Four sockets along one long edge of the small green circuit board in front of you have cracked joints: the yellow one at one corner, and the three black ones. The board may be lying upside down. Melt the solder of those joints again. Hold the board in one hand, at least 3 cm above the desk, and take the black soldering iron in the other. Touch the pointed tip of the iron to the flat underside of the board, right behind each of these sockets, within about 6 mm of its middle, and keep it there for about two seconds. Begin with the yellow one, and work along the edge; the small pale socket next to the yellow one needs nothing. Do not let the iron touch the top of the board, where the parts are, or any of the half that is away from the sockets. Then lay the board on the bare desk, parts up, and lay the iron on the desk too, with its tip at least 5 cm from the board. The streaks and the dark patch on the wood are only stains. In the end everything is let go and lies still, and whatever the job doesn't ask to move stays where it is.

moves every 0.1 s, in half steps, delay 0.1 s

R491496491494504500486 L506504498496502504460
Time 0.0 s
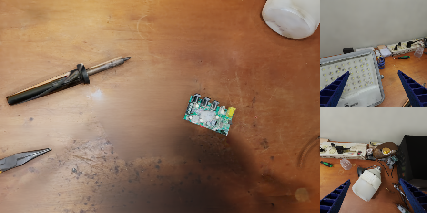C573 R607620325488560579599499516104e618613222 L468617297520525595598501479104e448571169

R481492481488506501486 L514510499491506507460
R458482469480508503492e510490557 L530518496485514517460
R453480459474514504500e509482579 L542528495478520525477
R443488454470514502500 L561542494470528528489
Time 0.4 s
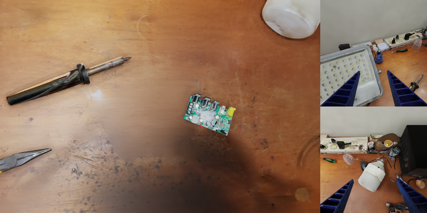C573 R602619319492570571600502509090e620611229 L472621296523536590596507472055e444569173

R435500447466516502500 L575554491464536530500
R439542420448522496500e684280685 L579560491464542526500
R441574394432532493500e594298675 L577566489467544520500
R452612382424544491500e519356638 L567572491471544516500
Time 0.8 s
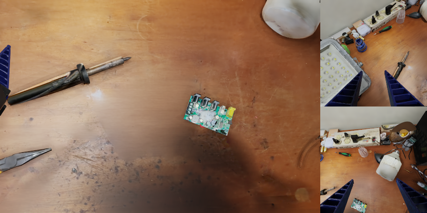C573 R585618312487580559599511506090e637596249 L487633293536562570583514446048e434563191

R456630385425548489500e464424594 L563574492473546510500
R453636403437538490500e439488548 L557574494480546505500
R446622434456520495500 L552572498486546501500
R451610449466516502500 L544566497488538499500
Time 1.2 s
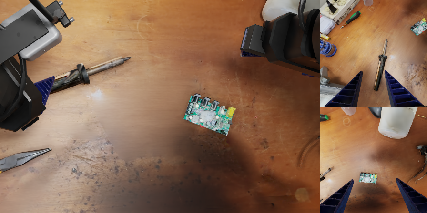C573 R572644291501599516597503476090e632585264 L503650290554575539555505416048e432561217

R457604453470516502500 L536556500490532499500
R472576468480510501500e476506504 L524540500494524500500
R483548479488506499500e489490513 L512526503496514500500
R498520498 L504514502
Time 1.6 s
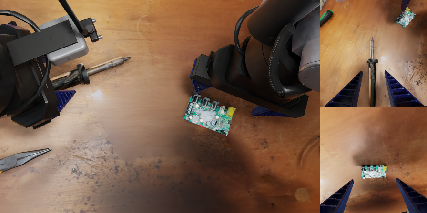C573 R565660284500600501595500468090e626590263 L509659290560576525538500408048e435568226

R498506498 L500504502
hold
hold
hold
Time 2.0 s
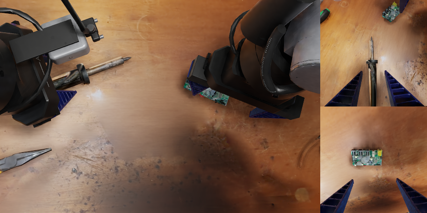C573 R565661283501600500595500468090e625589264 L509659290560576524538499408048e436570227

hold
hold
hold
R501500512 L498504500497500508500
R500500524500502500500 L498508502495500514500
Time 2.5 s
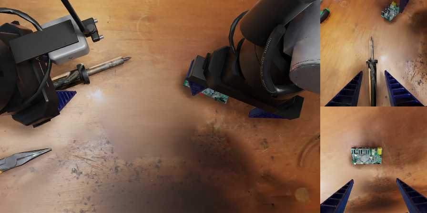C573 R565661284500600500595500468090e625588265 L508660290558578524539499408048e436570228

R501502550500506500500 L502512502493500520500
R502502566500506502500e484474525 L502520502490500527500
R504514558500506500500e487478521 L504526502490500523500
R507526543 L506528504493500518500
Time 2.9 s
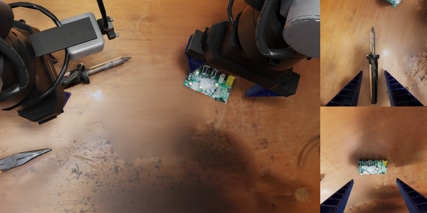C573 R565662295500600500594500465090e622586267 L508664290544588518539500408048e439572233

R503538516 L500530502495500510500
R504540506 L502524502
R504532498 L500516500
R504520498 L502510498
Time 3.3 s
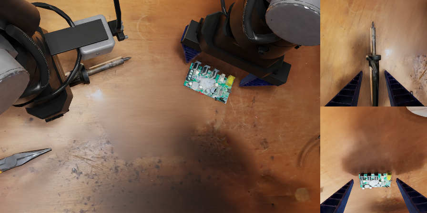C573 R565669297500600500593500464090e620586268 L507669291540590517539500408048e442575236

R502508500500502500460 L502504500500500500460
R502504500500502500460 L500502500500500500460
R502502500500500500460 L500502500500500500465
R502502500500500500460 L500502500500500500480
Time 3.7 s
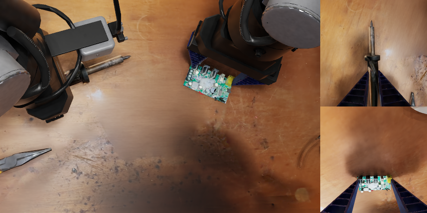C573 R565670297500600500593500464067e620587268 L507669291540590517539500408021e442575236

R502502500500500500460 L500502500500500500480
R502502500500500500460 L500502500500500500480
L500502498
L500500498
L500500500
L500502500
R500492500 L500496500
R500482500 L500490500
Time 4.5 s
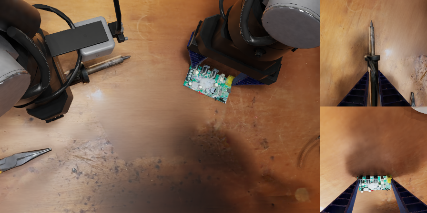C573 R565670297500600500593500464067e621587267 L508669291540590517539500408021e441575236

R498458498501498512490 L502472498
R496440498504496522490 L506456500502504500490
R492432493509492543490 L514434499502512500490
R483426487512486561490 L520418495500516502490
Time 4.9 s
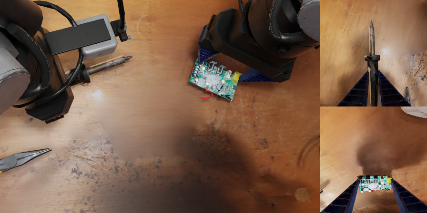C573 R563659296482598502593518468067e632586263 L508662289540591514536499407021e440571237

R491424483513486571490 L528404494502524502490
R487424481513484579490 L533398490502530504490
R491428481513486579490e568526390 L537404490502532504490
R493432485513488577490e531540402 L541414491502530504490
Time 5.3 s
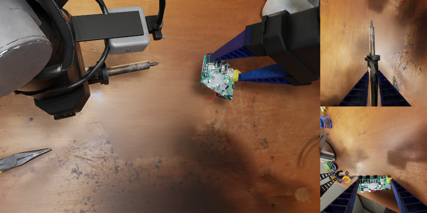C573 R560643292432573505571568484067e650588247 L514643286539592506517499401021e440564242

R493436487511488579490 L543436493502522504490
R495436490511488579490 L546452497502518502490
R495442488509490573490 L540474499502510500490
R497452492506492565490 L534486504
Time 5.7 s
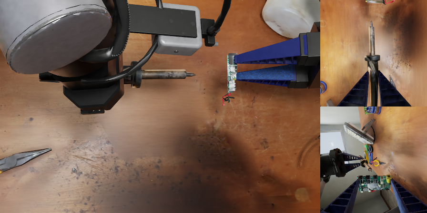C573 R558631288405531500531595496067e650596235 L521634284537593501505499400021e443562248

R496466494503492546490 L522494501
R498480500502496528490 L514498501
R500488502503498512490 L506500500
R500494502
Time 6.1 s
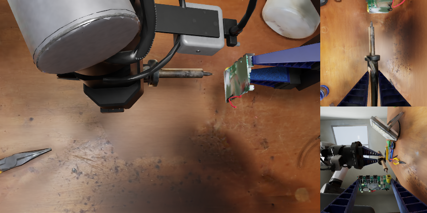C573 R557625287400501496501600500067e641602234 L525633285537593501504500400021e446563250

R500494502
R500496500
R500496500
R500496500
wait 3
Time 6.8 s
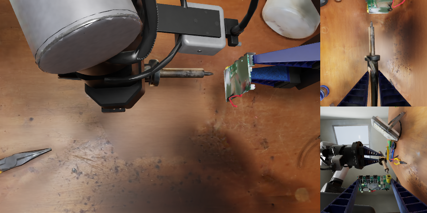C573 R557624287400501496501600500067e641602235 L525633285537593502504500400021e446564251

hold
L506500500
L512500501
L516500499
L514502501
L512502501
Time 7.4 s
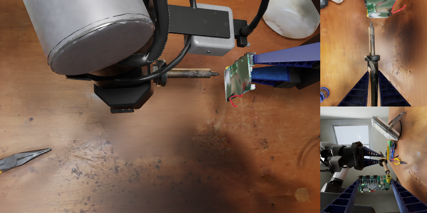C573 R557624287400501496501600501067e641602235 L528633285538593502504500400021e447564252

L508502501
L506502500
L506500500
L506500500
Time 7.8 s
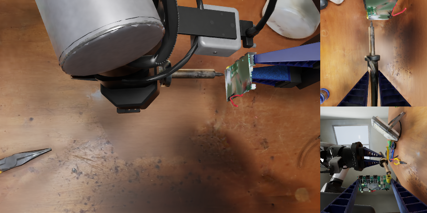C573 R557624287400501496501600501067e641602235 L529633285537593502504500400021e448565253

L506500500
L506500500
L506498500
L506498500
L506498500
L504498500
L504498500
L500498500
L494498500
L492496499
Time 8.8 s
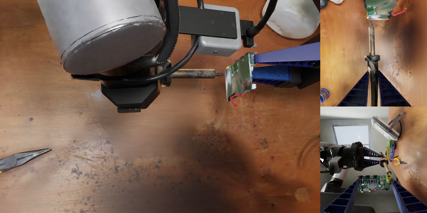C573 R557624287400501496501600501067e641602235 L529633285537593502504500400021e448565253

L494492502
L500494502
L504496502
L506498502
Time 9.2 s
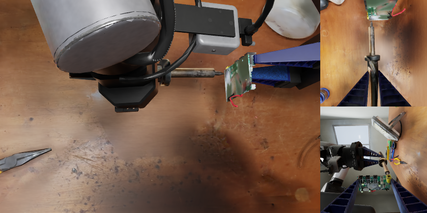C573 R557624287400501496501600501067e641602235 L529632285537593501504500400021e448565253

L508500503
L508500501
L506498500
L504498500
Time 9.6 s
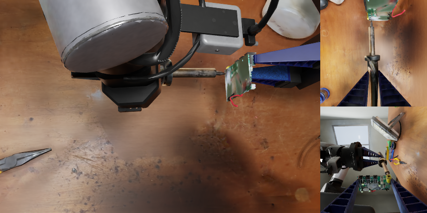C573 R557625287400501496501600501067e641602235 L529632285537593501504500400021e449565253

L504498500
L506498500
L506498500
L504498500
L504498500
L504498500
L504498500
L504498500
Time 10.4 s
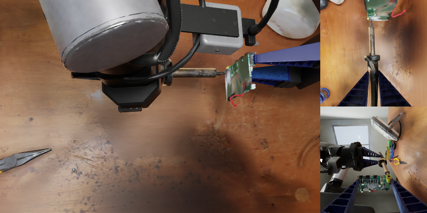C573 R557624287400501496501600501067e641602235 L529632285537593501504500400021e449565253

L504498500
L504498500
L504498500
L504498500
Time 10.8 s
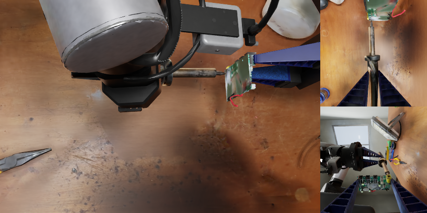C573 R557624287400501496501600501067e641602235 L529632285537593501504500400021e449565253

L504498500
L504498500
L504498500
L504498500
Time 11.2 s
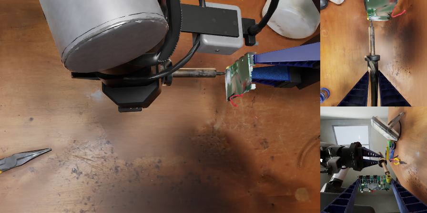C573 R557624287400501496501600501067e641602235 L529632285537593501504500400021e449565253

L504498500
L504498500
L504498500
L504498500
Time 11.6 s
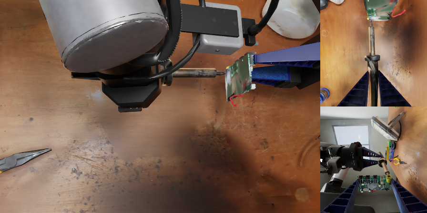C573 R557624287400501496501600501067e641602235 L529632285537593501504500400021e449565253

L504498500
L504498500
L498494500
L494492502
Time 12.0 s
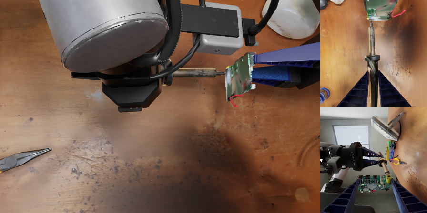C573 R557624287400501496501600501067e641602235 L529632285537593501504500400021e449565253

L494474502
L494460502
L498466504
L502482504
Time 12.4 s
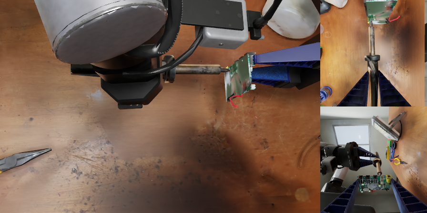C573 R557624287400501496501600501067e641602235 L529626285538593502504500400021e448562253

L504492502
L508496503
L508496503
L506498500
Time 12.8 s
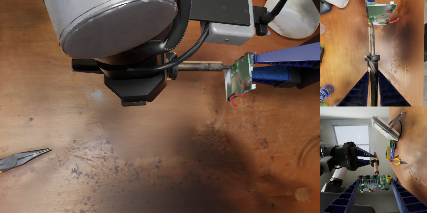C573 R557624287400501496501600501067e641602235 L529626285536593501504500400021e448562254

L504498500
L504498500
L504498500
L504498500
L504498500
L504498500
L504498500
L504498500
L504498500
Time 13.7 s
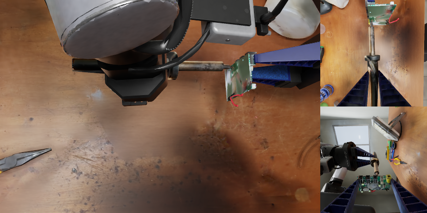C573 R557624287400501496501600501067e641602235 L529626285536593501504500400021e448562254

L504498500
L504498500
L504498500
L504498500
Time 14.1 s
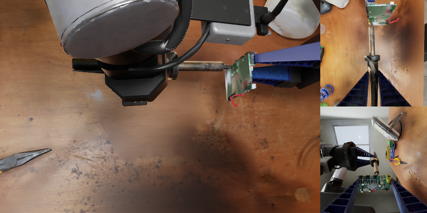C573 R557624287400501496501600501067e641602235 L529626285536593501504500400021e448562254

L504498500
L504498500
L504498500
L504498500
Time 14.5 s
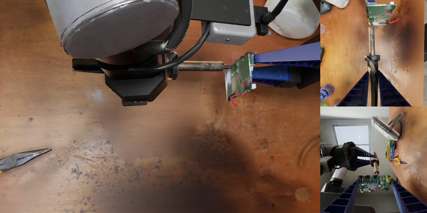C573 R557624287400501496501600501067e641602235 L529626285536593501504500400021e448562254

L504498500
L504498500
L504498500
L504498500
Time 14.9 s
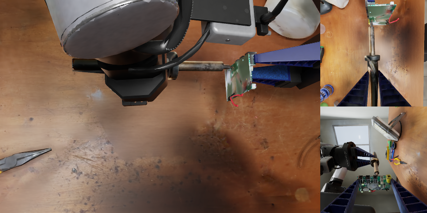C573 R557624287400501496501600501067e641602235 L529626285536593501504500400021e448562254

L504498500
L504498500
L500496500
L494494500
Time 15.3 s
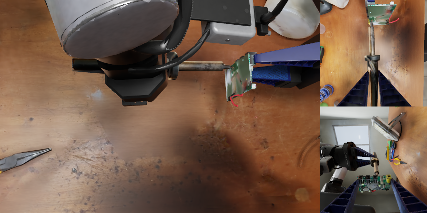C573 R557624287400501496501600501067e641602235 L529625285537593501504500400021e448561254

L492482501
L492474501
L498480502
L502488502
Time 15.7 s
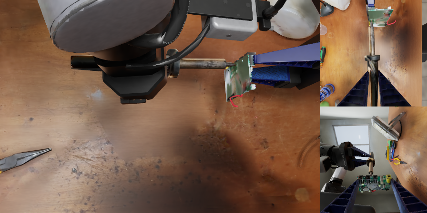C573 R557624287400501496501600501067e641602235 L528622285538593502504500400021e448560254

L504496500
L506498500
L506498502
L504498500
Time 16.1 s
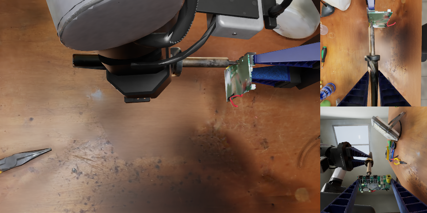C573 R557624287400501496501600501067e641602235 L529621285537593502504500400021e448560255

L504500500
L504500500
L504500500
L504500500
L504498500
L504498500
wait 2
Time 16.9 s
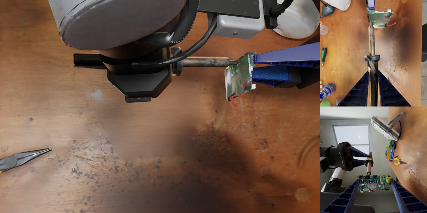C573 R557624287400501496501600501067e641602235 L529621285537593502504500400021e448560255

hold
hold
hold
hold
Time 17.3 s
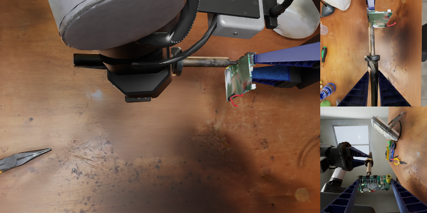C573 R557624287400501496501600501067e641602235 L529621285537593502504500400021e448560255

hold
hold
hold
hold
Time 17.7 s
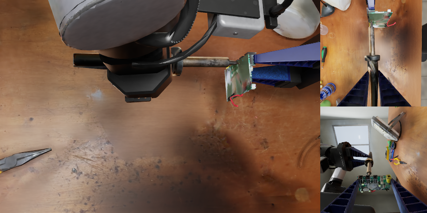C573 R557624287400501496501600501067e641602235 L529621285537593502504500400021e448560255

hold
hold
hold
hold
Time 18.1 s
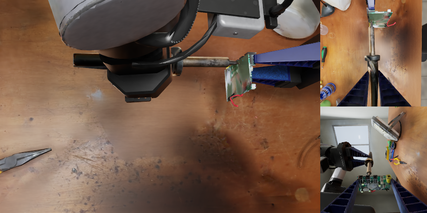C573 R557624287400501496501600501067e641602235 L529621285537593502504500400021e448560255

hold
hold
hold
L498498500
